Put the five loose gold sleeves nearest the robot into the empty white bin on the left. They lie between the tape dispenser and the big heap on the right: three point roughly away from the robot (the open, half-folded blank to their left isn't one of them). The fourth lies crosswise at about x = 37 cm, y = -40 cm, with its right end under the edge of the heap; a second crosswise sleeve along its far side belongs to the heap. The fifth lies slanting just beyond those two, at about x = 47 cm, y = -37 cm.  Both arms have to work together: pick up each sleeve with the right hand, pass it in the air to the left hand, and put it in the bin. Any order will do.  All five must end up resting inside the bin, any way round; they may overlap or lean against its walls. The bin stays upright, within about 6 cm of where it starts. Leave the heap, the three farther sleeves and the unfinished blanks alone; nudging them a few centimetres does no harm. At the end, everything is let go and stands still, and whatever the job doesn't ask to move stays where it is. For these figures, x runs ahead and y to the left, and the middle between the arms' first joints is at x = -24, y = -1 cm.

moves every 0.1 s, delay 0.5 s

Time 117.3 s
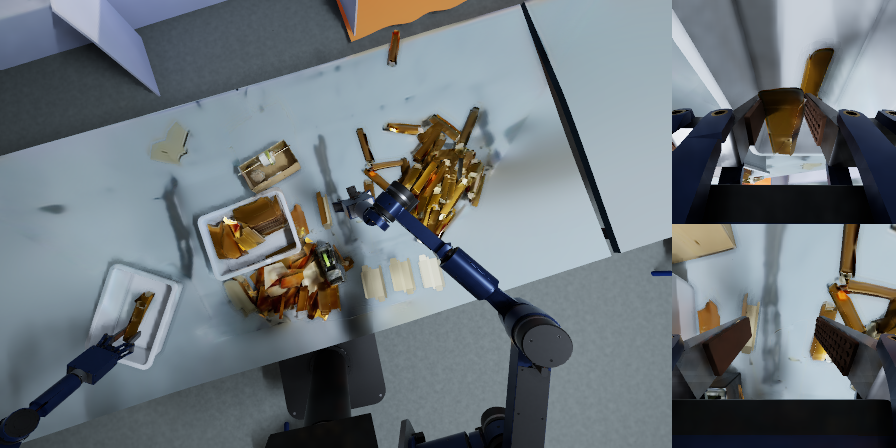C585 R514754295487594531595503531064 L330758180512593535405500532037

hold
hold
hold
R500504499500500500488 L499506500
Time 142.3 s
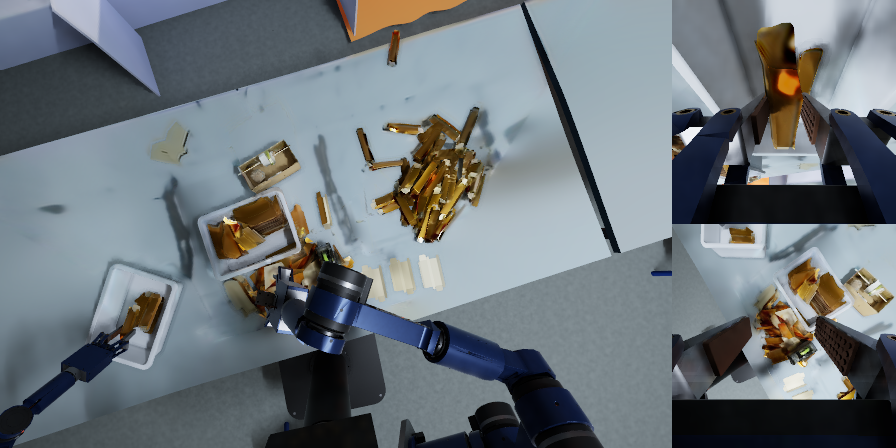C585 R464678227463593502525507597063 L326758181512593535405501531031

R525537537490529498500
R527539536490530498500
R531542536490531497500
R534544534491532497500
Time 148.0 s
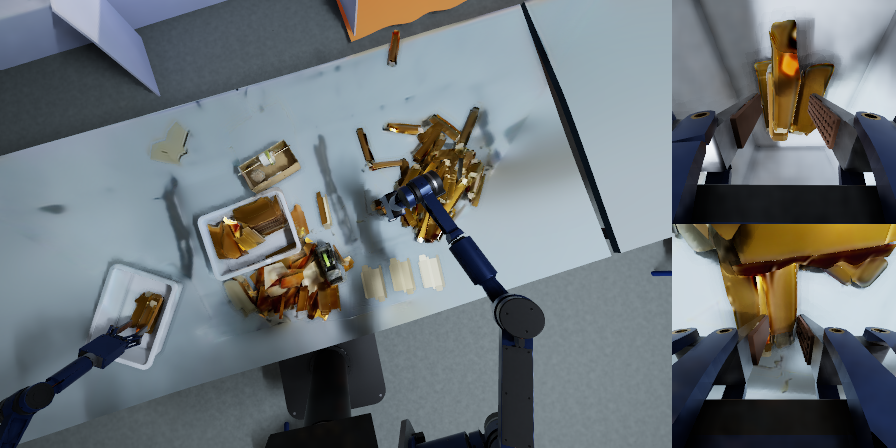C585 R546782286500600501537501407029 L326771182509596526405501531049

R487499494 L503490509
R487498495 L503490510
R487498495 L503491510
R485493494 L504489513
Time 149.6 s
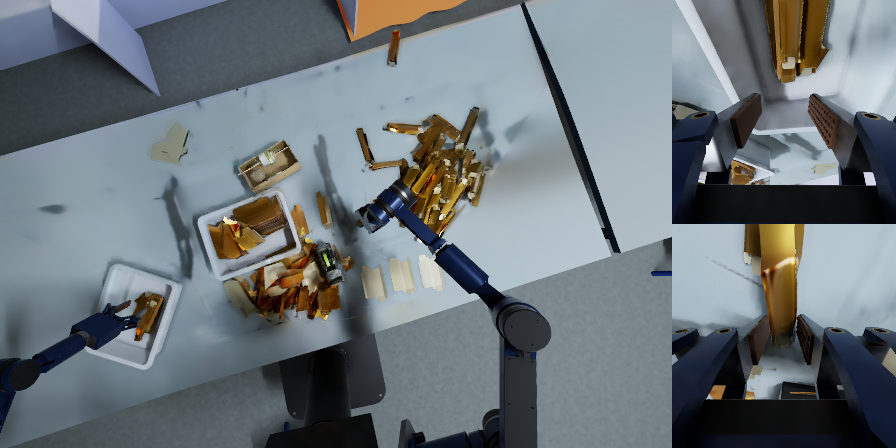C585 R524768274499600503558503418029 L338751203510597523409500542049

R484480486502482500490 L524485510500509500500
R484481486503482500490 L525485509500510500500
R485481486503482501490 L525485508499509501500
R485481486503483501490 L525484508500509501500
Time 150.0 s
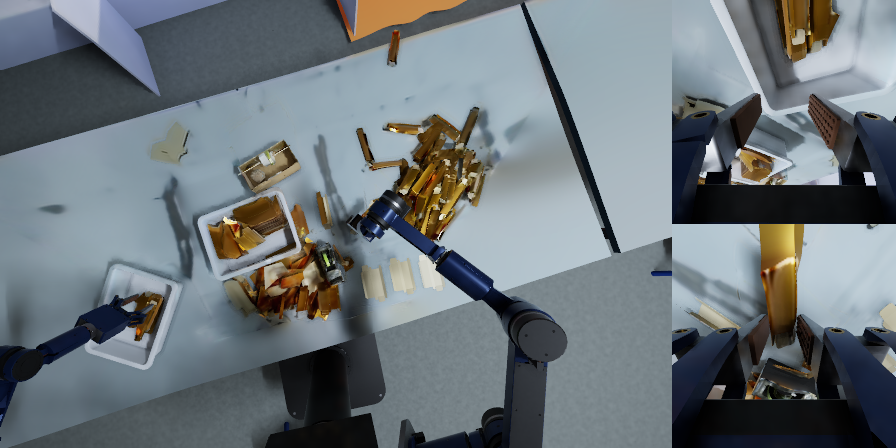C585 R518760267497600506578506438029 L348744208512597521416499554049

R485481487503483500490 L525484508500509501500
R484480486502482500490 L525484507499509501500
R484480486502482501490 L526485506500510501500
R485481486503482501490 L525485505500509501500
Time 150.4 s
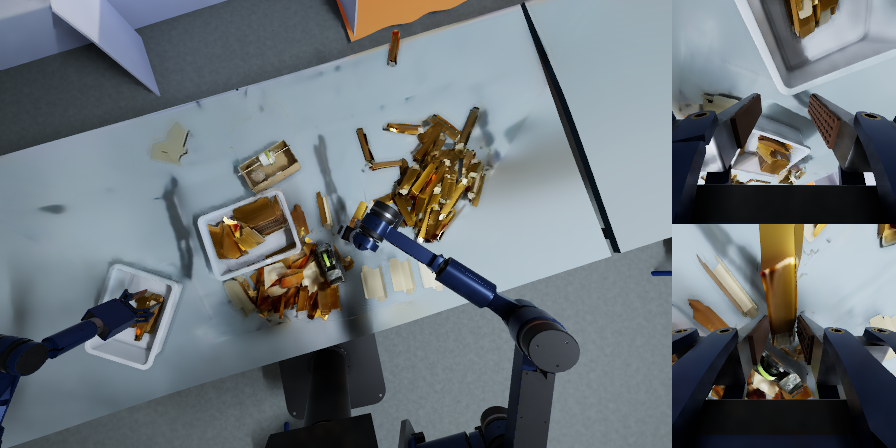C585 R512753262495600508591508460029 L357739211514597519423499564049

R485481486503482500490 L525484505499509501500
R484481486502483500490 L526484506500509501500
R484481486502483501490 L526485505500509501500
R485481486503482501490 L525485504499509501500
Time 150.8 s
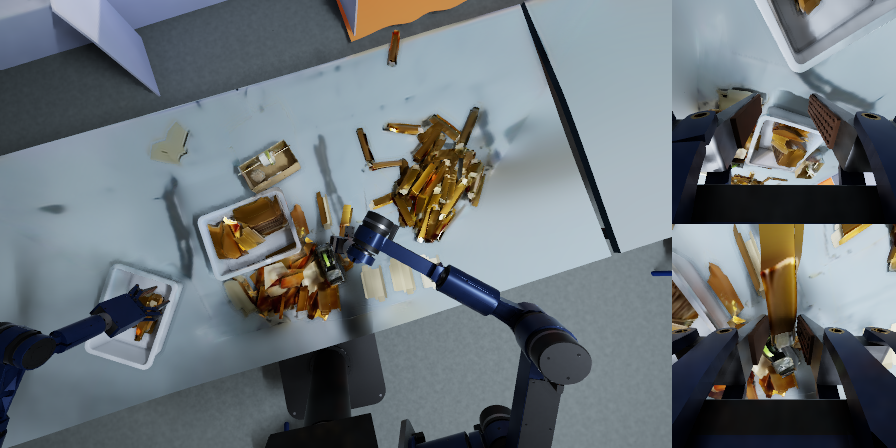C585 R505744256491599510599510486029 L367732214515598515432498574049

R485481486503482501490 L526485504499509501500
R484481486502482500490 L526485504500509501500
R484481486502483500490 L526485503500509501500
R484481485502483501490 L526485503499509501500
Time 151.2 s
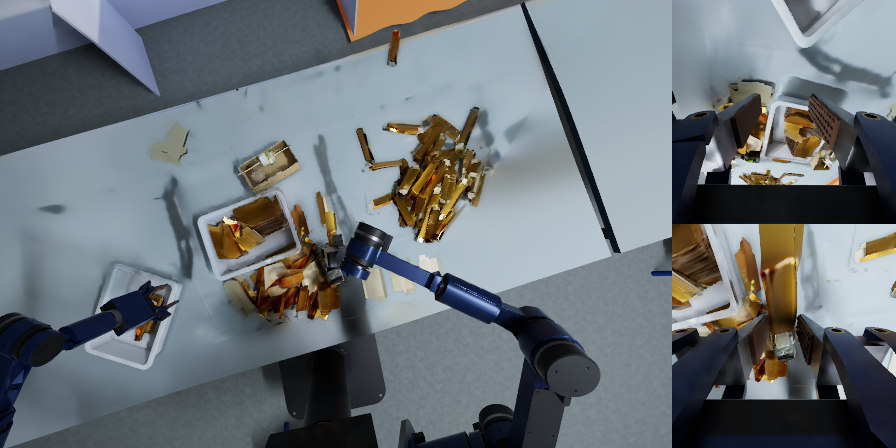C585 R498735249487599511598511518029 L380724217515598513445498583049

R485480486503482501490 L526484503500509501500
R485480486503482501490 L526484503500509501500
R484481486502483500490 L525485502499509501500
R484481486502483500490 L526485502499509501500
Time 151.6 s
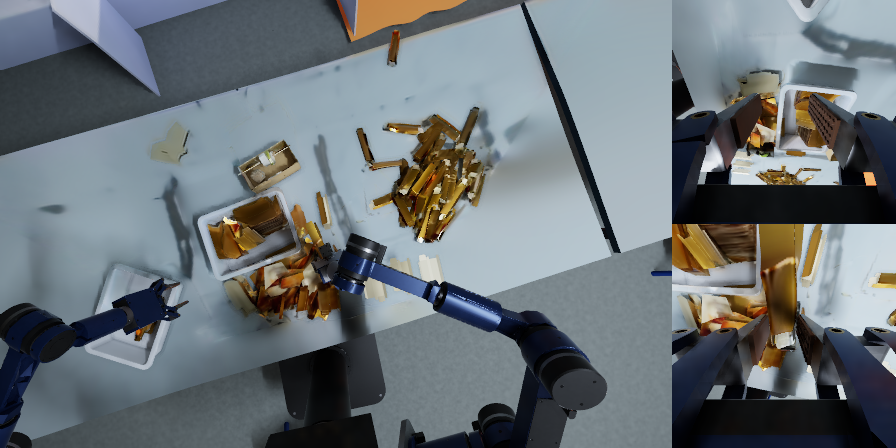C585 R491727243483598510589510545029 L390718218515598509457498590049

R484481485503482501490 L526485502500509501500
R484481485503482501490 L526485502500509501526
R485481486502483500490 L526485501499509501526
R485481486502483500490 L526485501499509501518
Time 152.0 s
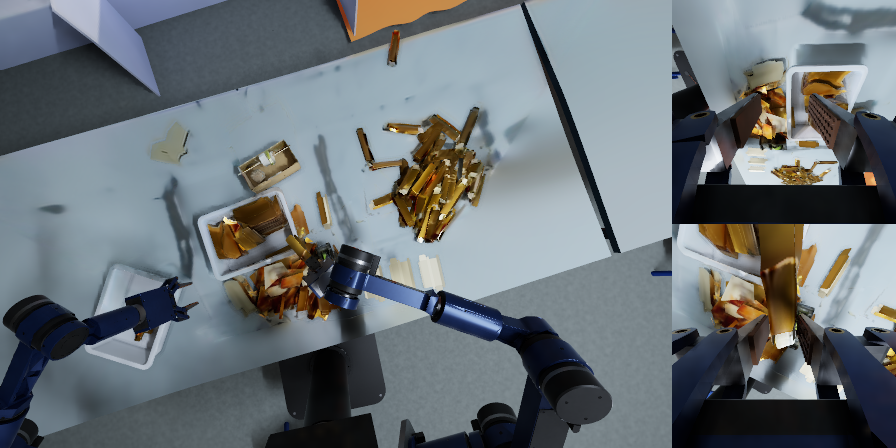C585 R484719236480597509572509569029 L401711219515599506469499595049

R484481485503482501490 L526485501500509501505
R484481485503482501490 L526485501500509501500
R484481486502483500490 L525485500499509501500
R486481488502485500490 L526485500499508501500
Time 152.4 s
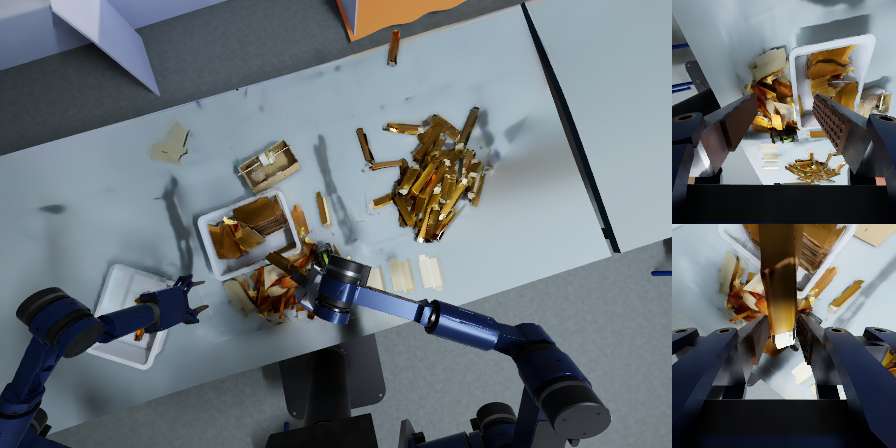C585 R478710230477597507550506586029 L412705220514599503483499599064

R488482489502487501490 L526485500500506501500
R492482492501492501490 L526485499500504500500
R495481495500495500490 L526485499500503500500
R498481498 L526486499
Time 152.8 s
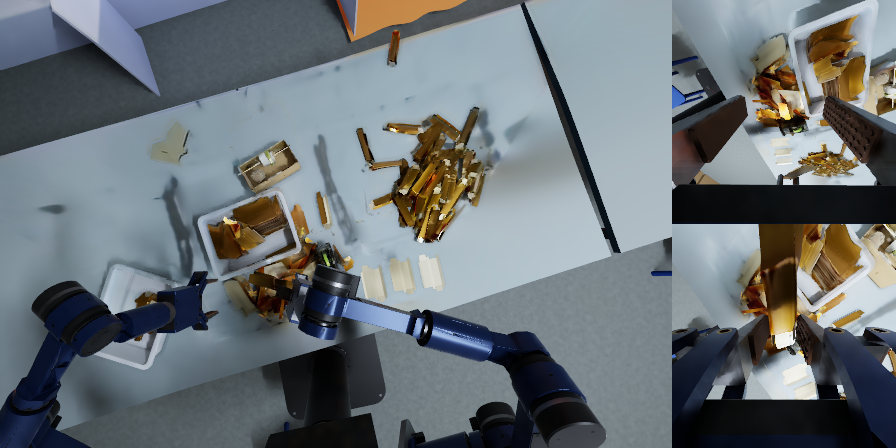C585 R471702224475597504524503597029 L423698220513599500497500600074

R499481500 L526485499
R499482500 L524486499
R499485500 L521488498
R500488500 L517491499
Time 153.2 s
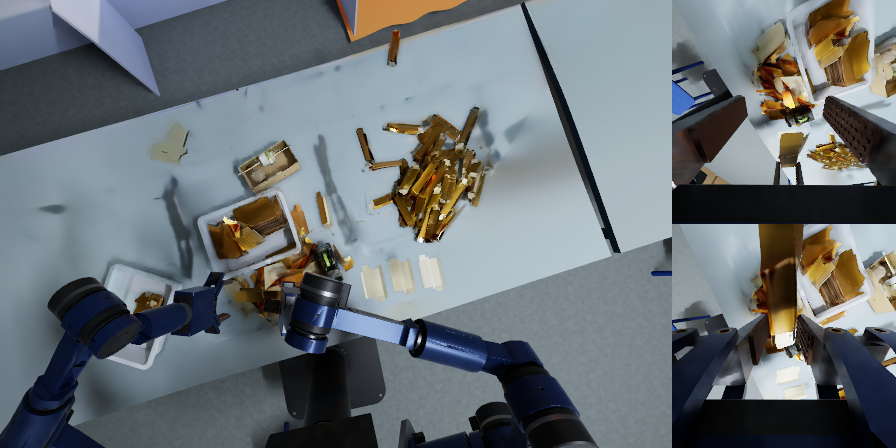C585 R467695220474596501509501600029 L433692220512599499504501600074

R500490500 L513493500
R499495500 L507496499
L502499499
hold
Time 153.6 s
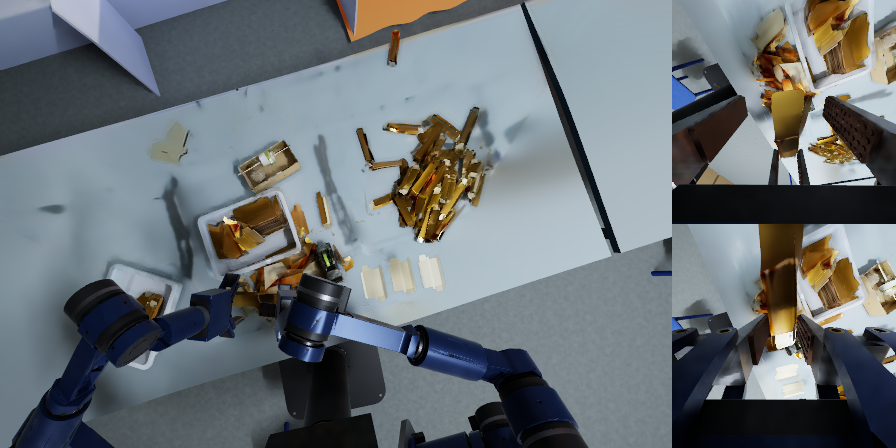C585 R467687220474597501506501600029 L444686220512599499506501600074

hold
hold
L500500500500500500460
L500500500500500500460
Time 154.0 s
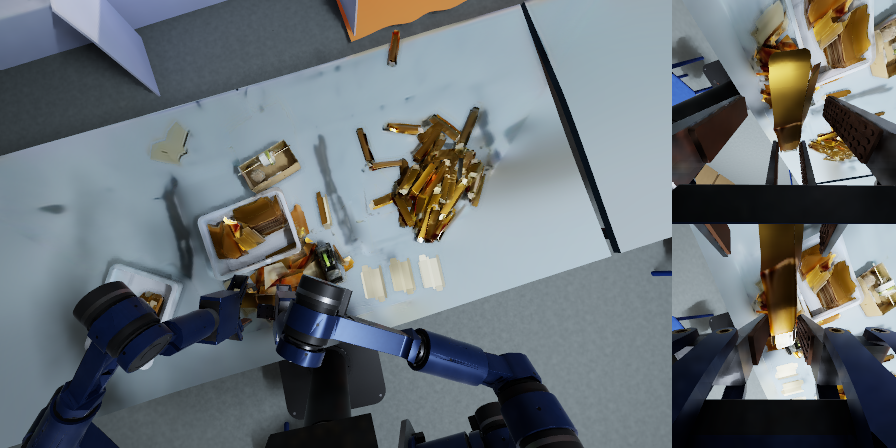C585 R466683220474597501506501600029 L449683220512599499506501600074

L500500500500500500460
L500500500500500500460
L500500500500500500469
L500500500500500500469
L500500500500500500469
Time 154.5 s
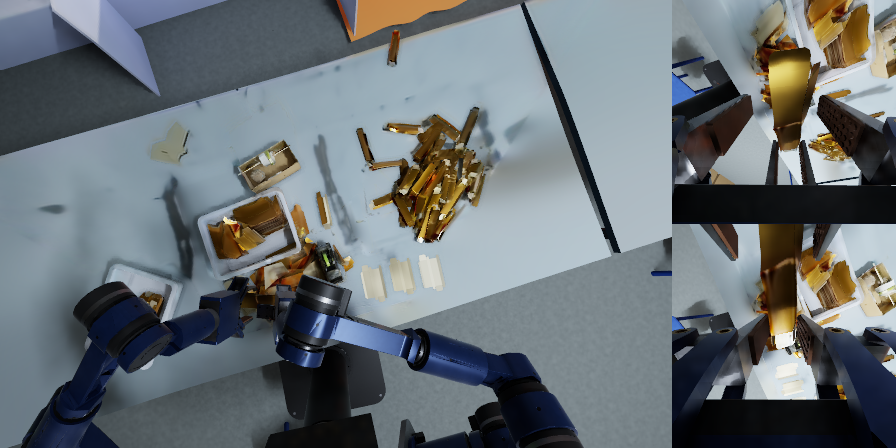C585 R466683220474597501506501600029 L449683219512599499506501600055

hold
hold
hold
hold
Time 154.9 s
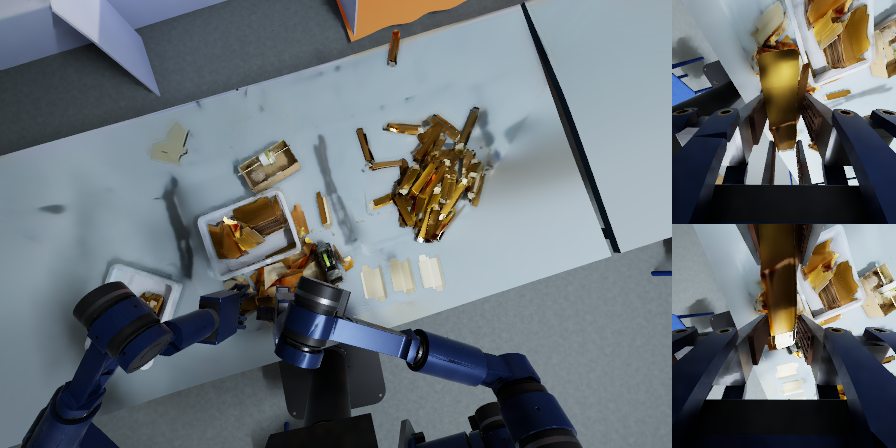C585 R466683218474597500505501600029 L449683220512599499506500600033

R501500500500500500536
R500499500500500500536
R500499500501500500531
R500500500501500500512
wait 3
L498502502
L493507506499498497490
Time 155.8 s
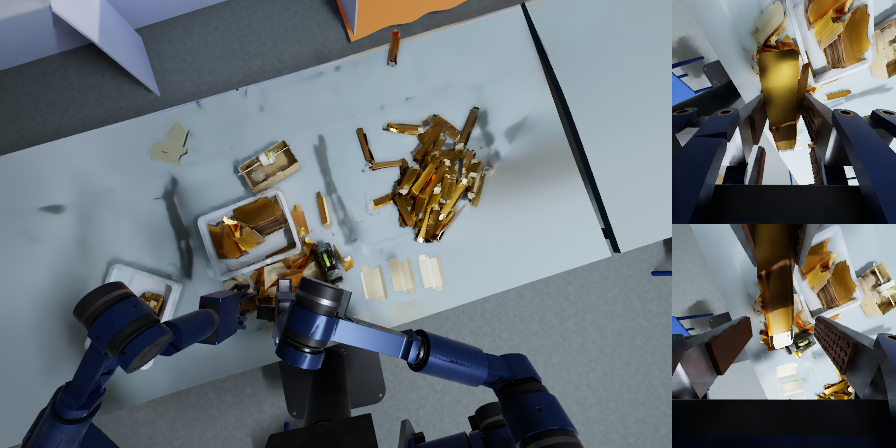C585 R467683219474597501506501600063 L449683219512599499506501600033

L487514510498497494490
L478521514497495493490
L471529517497492491490
L464536518497490489490
L455541517496488488490
L448546515496486488490
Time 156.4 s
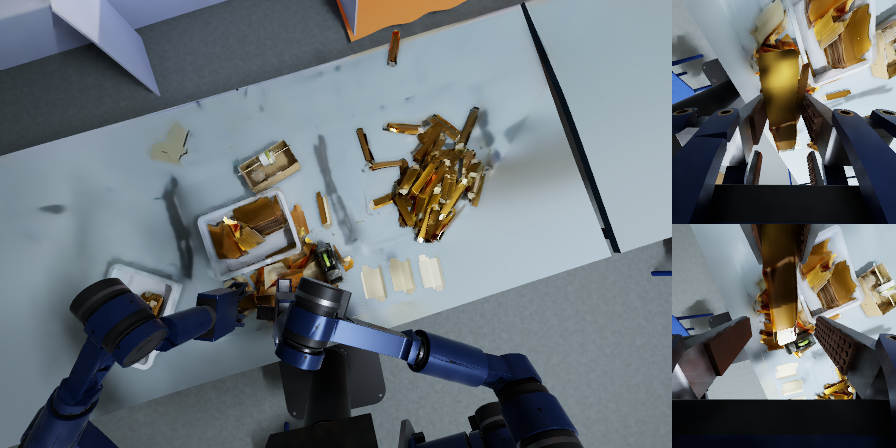C585 R467683219474597501506501600063 L447685221515599498505501600033

L440550510496484489490
L434554504497482489490
L430555498497479491490
L425555489497477493490
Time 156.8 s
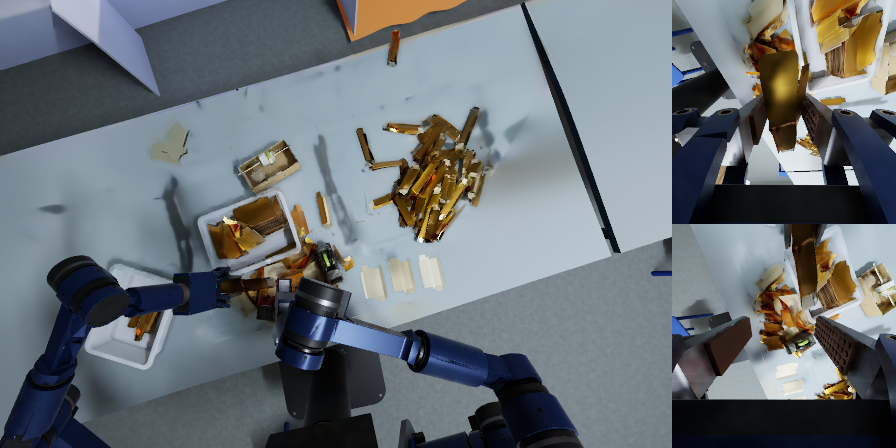C585 R467683219474597501506501600063 L434698228530595497492506600033

L422553481498477495490
L419550472499477497490
L420545465499476499490
L421539459498476502490
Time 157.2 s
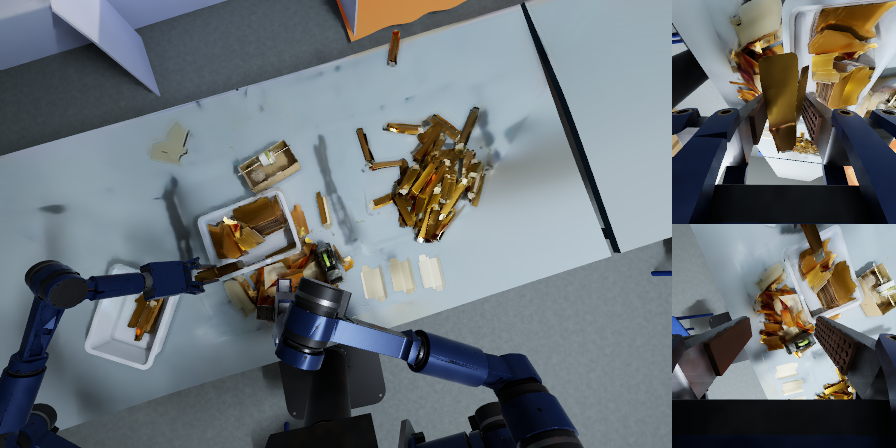C585 R467683219474597501506501600063 L409720232547588503470513594033

L424533455498478505490
L428526452498479506490
L434519451499481507490
L441513453499483508490
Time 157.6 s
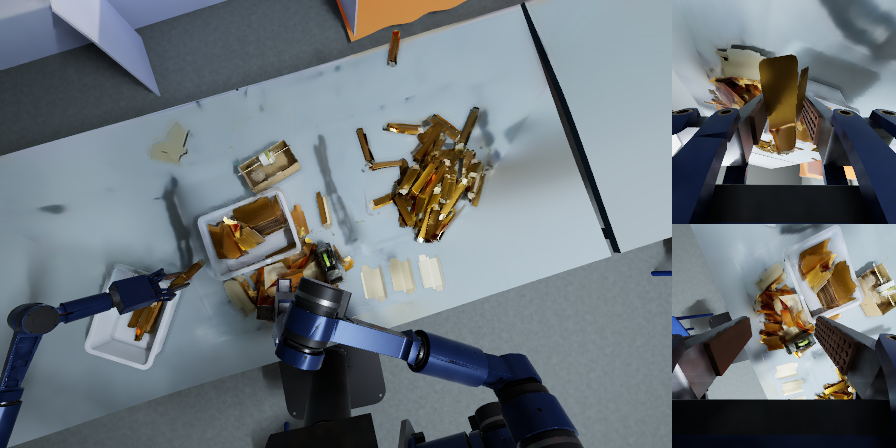C585 R467683219474597501506501600063 L376742224549585519440517578033

L449508456498485508490
L458505461498488507490
L467502468498491506490
L477500476499494505490
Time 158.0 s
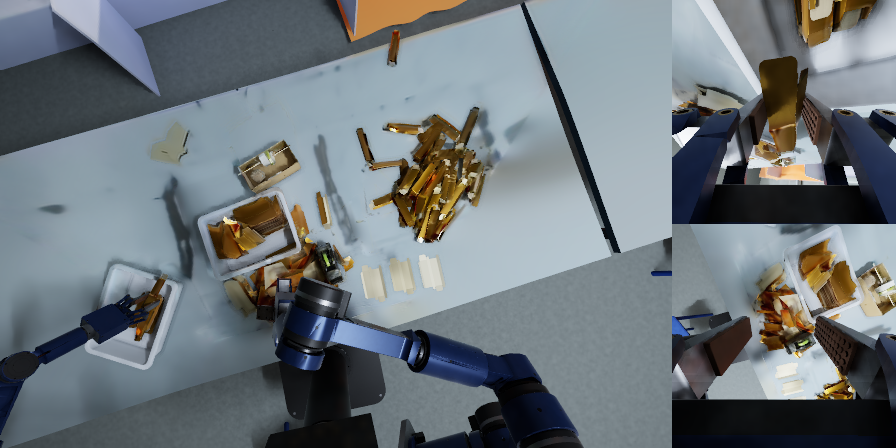C585 R466683219474597501506501600063 L345755205535588532417513554033

L488499487500497503490
L495500495
hold
hold
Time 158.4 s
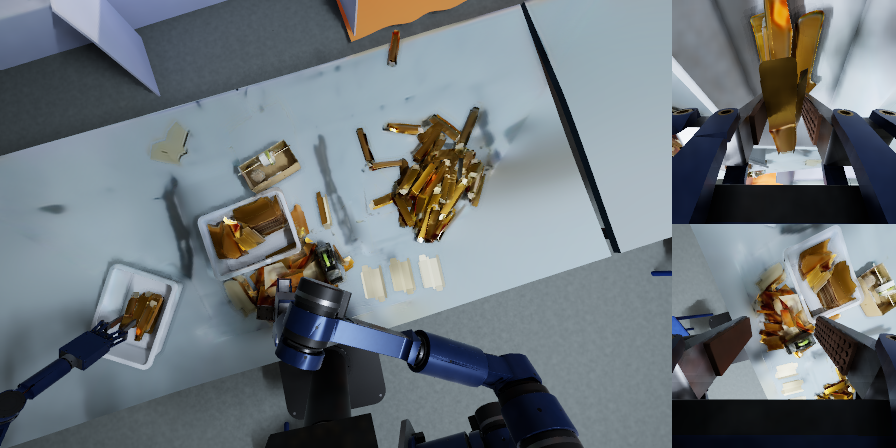C585 R466683219474597501506501600063 L325758188518592535407504536033

hold
hold
L500506500499500501490
L500511500498499501490
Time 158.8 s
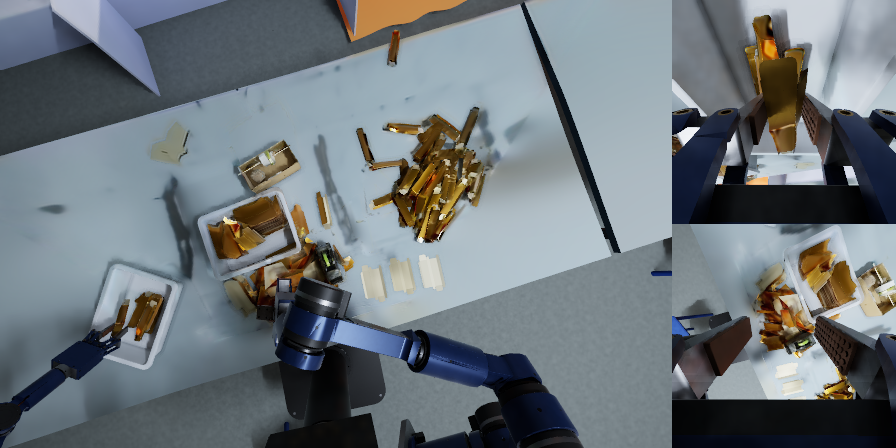C585 R466683219474597501506501600063 L320758183512593536405501532033

L501512500497500500490
L501512500
L501512500498500501490
L500513499
L500512500498500501490
L500513499497500501490
L501513500
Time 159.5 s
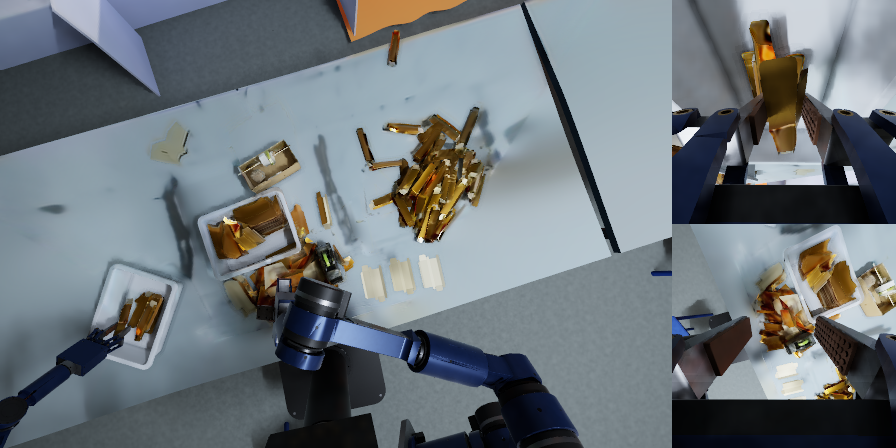C585 R466683219474597501506501600063 L320762183511594533405501531033

L501513500498500500490
L501511499497500500490
L501509501
L500507500499500501490
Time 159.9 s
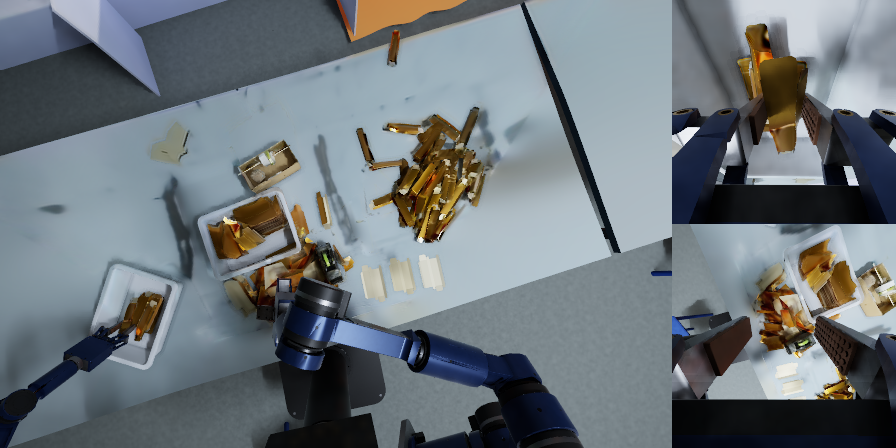C585 R466683219474597501506501600063 L319768183510595530405500531033

L500505500
L500503501499500500521
L500501500499500500521
L500500500500500500519
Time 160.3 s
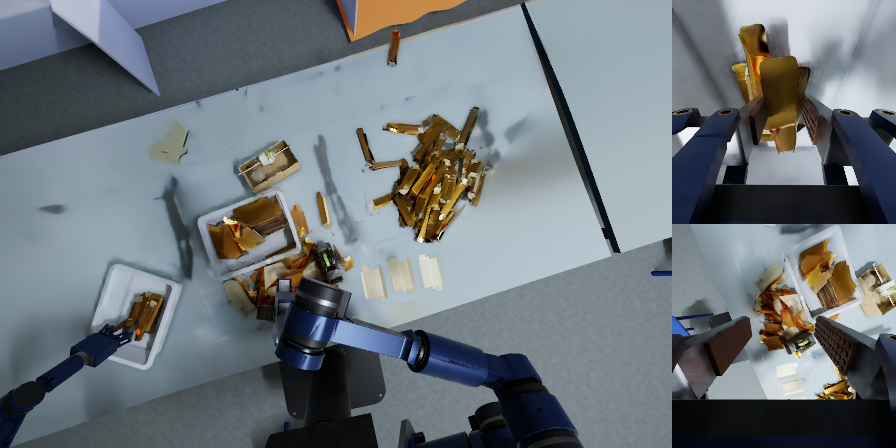C585 R466683219474597501506501600063 L320772183509596527405501531033

L501500500500500500506
hold
hold
hold
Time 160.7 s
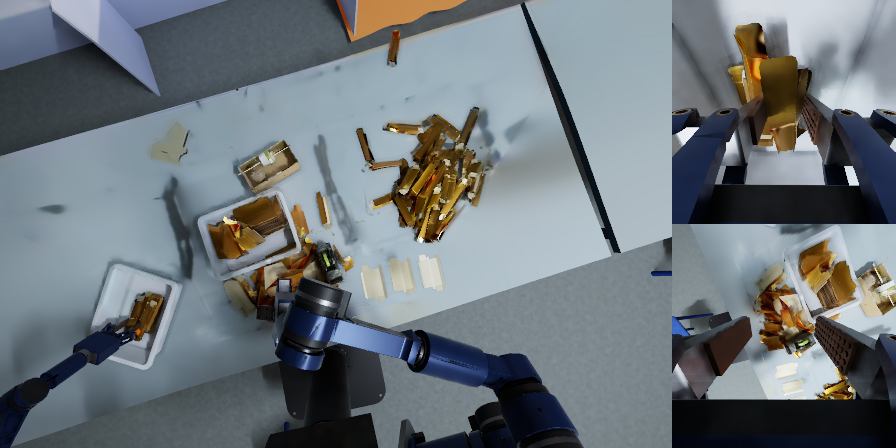C585 R466683219474597501506501600063 L320774183508596525405500531040

L500490500
L500480500
L499467501
L499458501
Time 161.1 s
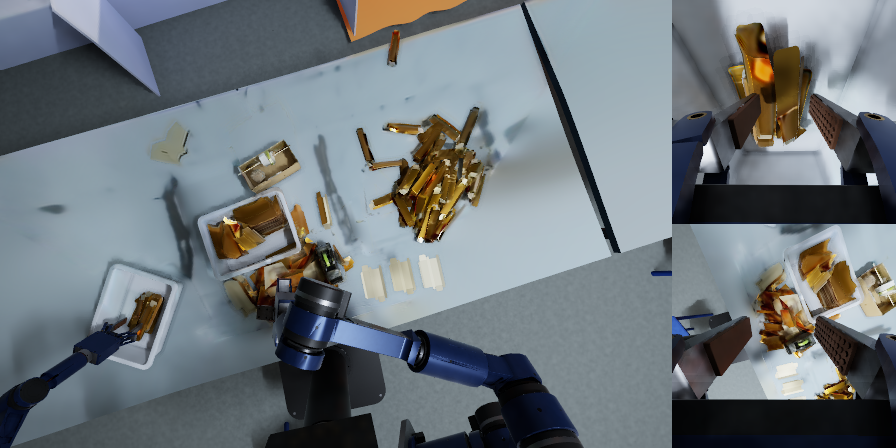C585 R466683219474597501506501600063 L320774183508596525405500531051

L499456503
L499456503
L499461503
L499467503
L499477502
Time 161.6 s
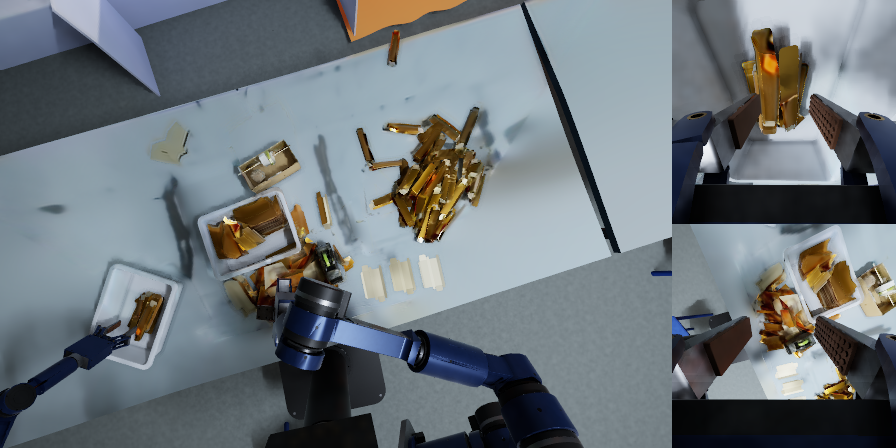C585 R466683219474597501506501600063 L320764182509597524405501531051

L500485502
L500493501
L500498501
hold
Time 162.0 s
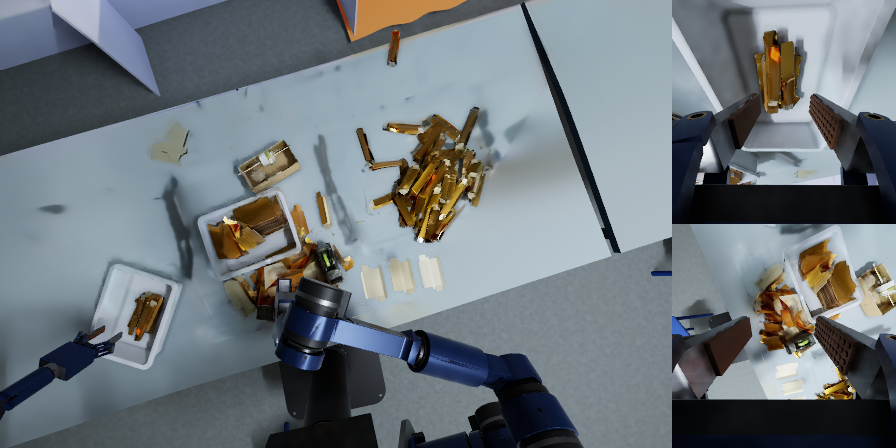C585 R466683219474597501506501600063 L320747183509597524405501531051

hold
hold
hold
hold
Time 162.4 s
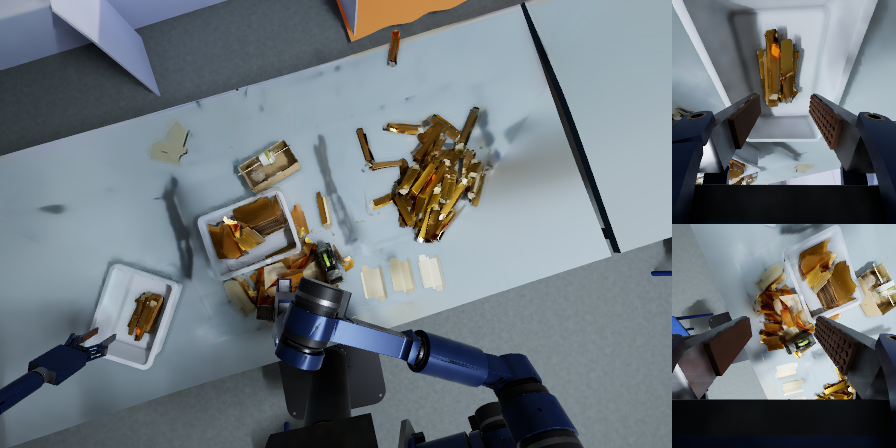C585 R466683219474597501506501600063 L320742183509596525405500531051

hold
hold
hold
hold
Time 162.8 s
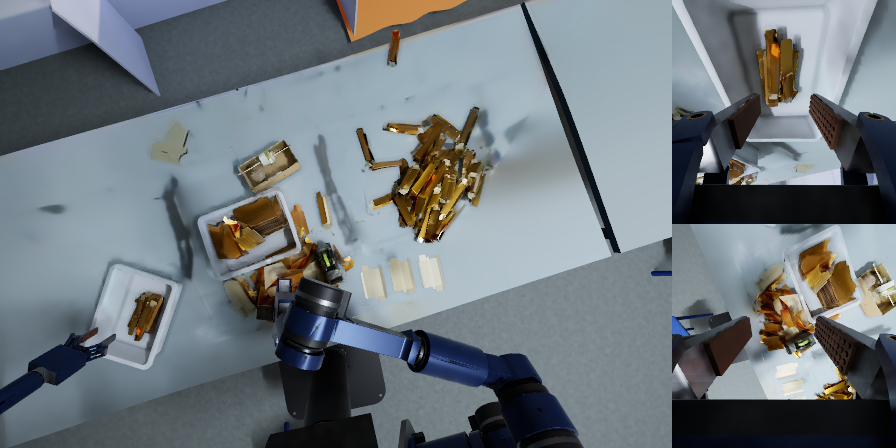C585 R466683219474597501506501600063 L320742183509596525405500531051

hold
hold
hold
hold
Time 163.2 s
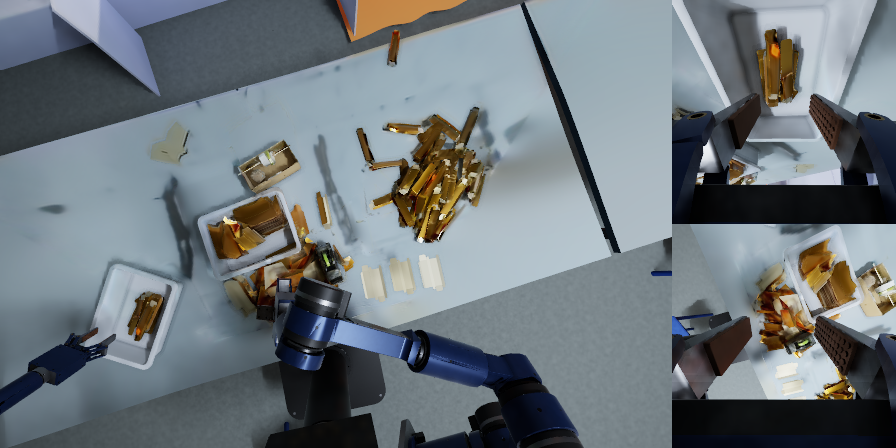C585 R466683219474597501506501600063 L320742183509596525405500531051

done
